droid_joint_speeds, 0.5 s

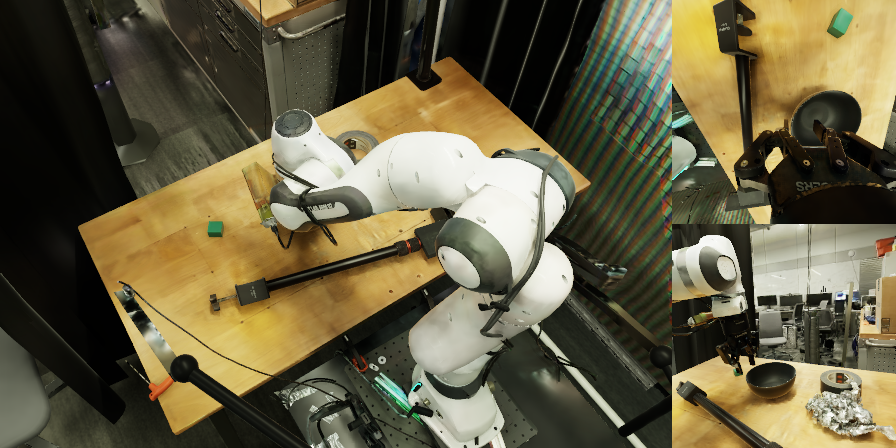R joints 5 -12 14 -145 -2 139 116, 445 135 116, 12 -3 -99, 99 -12 12, 45. Camera -265 427 1210, 49 -27 -83, -47 -88 0

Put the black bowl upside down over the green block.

[-0.01, -0.03, 0.00, -0.03, 0.01, 0.00, 0.03, 0.47]
